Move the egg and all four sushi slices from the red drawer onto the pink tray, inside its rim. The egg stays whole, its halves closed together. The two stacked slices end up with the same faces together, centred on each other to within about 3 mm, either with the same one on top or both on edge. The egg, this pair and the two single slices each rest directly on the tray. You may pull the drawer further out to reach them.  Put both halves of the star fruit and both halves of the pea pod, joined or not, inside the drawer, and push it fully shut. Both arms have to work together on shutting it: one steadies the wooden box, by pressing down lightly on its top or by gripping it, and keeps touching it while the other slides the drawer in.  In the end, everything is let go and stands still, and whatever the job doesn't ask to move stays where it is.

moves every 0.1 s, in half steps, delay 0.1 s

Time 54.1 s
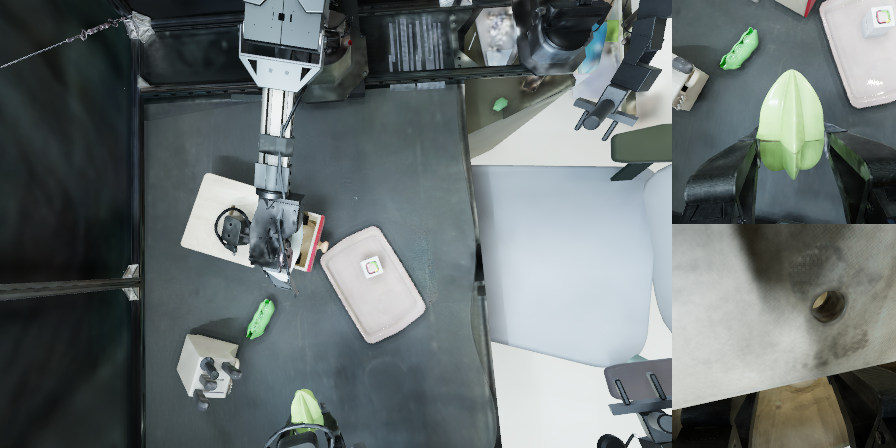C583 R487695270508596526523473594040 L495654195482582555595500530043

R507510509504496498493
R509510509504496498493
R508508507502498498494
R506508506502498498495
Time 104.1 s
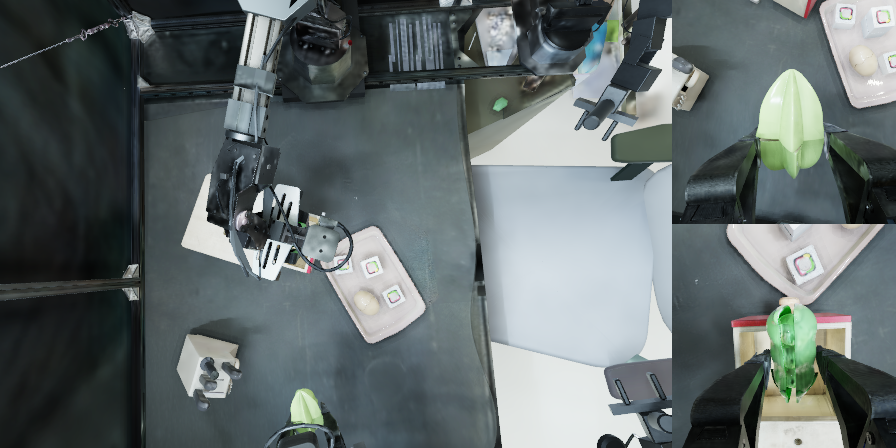C583 R491671263536593492472502404032 L495654195482582555595500530043

R498498498
R500498496
R500498496
hold
R492516501
R482534505498498498490
R469550508498500498490
R463564516500502500490
R463570516499502508490
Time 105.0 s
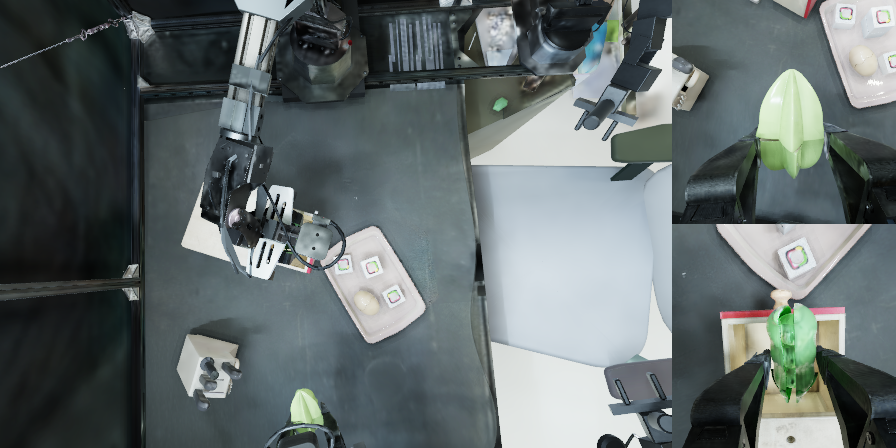C583 R488674263536593488472498404032 L495654195482582555595500530043

R467572514497502516490
R476570506494504536490
R480568503491506551490
R492558495488502557490
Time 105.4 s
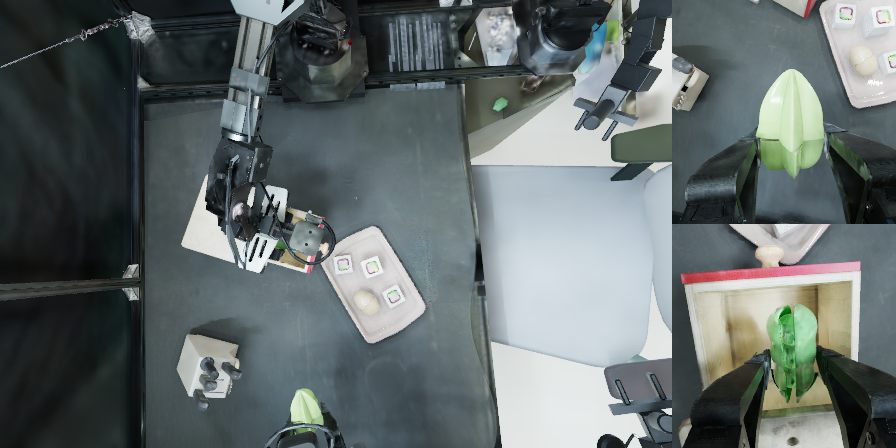C583 R481685263521596482469490406032 L495654195482582555595500530043

R501554490488498557490
R499554492493498540490
R499554492496494524490
R496544502503496512490
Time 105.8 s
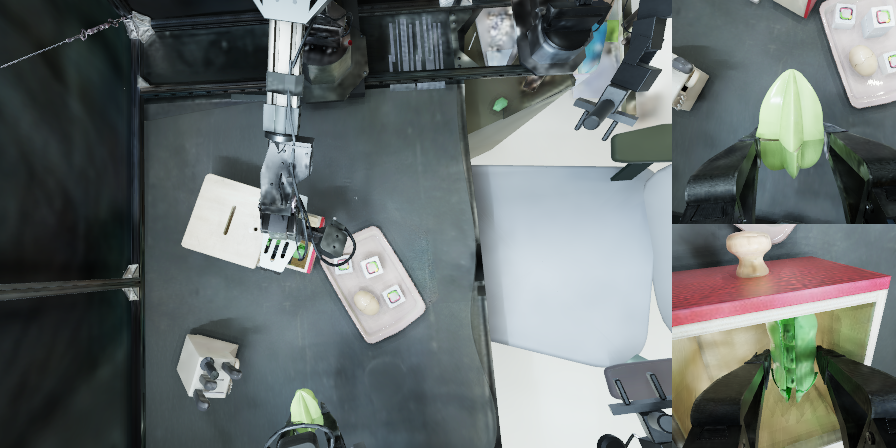C583 R480691260492596474472473408032 L495654195482582555595500530043

R499536510506496504490
R505526510506496502514
R507524511506496500506
R507526513506496500500
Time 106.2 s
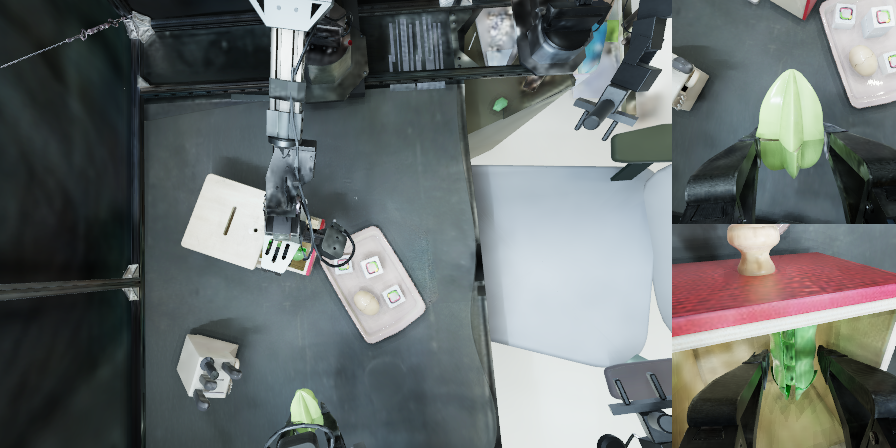C583 R478693260489596473473471408038 L495654195482582555595500530043

R507524511506496500500
R505518508
R506510504
R502508504
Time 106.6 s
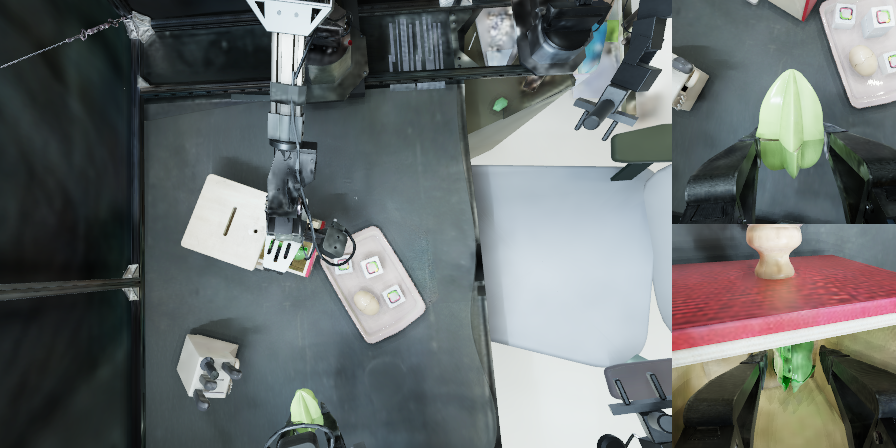C583 R479696260490596475473473408038 L495654195482582555595500530043

R502504504
hold
hold
hold
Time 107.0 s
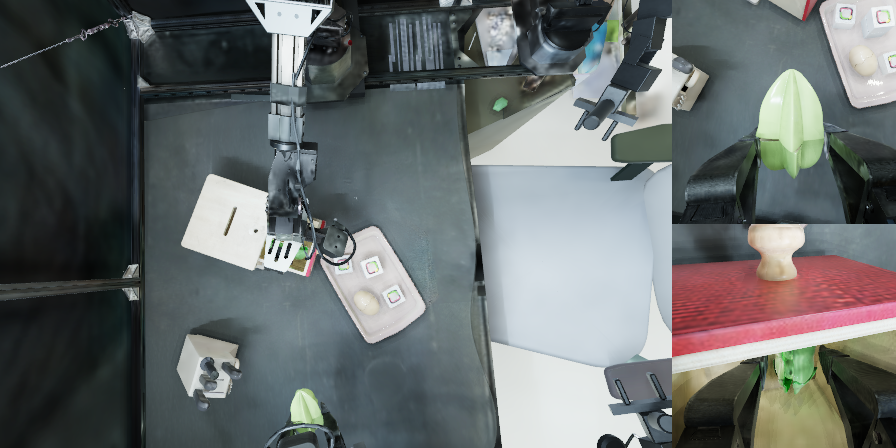C583 R479696261490596475474473407038 L495654195482582555595500530043

hold
R503474508
R505450514
R509416521
R511392521
R534382526496496500500 L498504524494492494490
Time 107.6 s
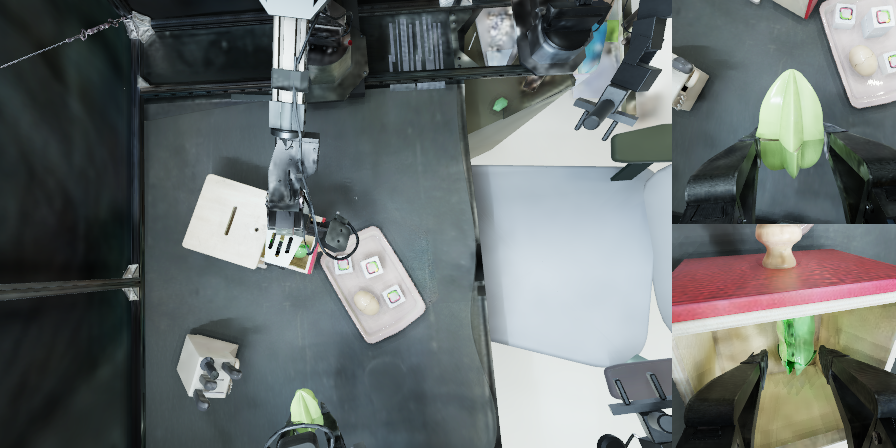C583 R480689264490597478474476406037 L495654195482582555595500530043

R558378530496490498500 L495510546489482487490
R600404527498478496500 L490518588480468477490
R631432525500472494500 L488522617474458468490
R649448522501468492500 L489526638468454462490
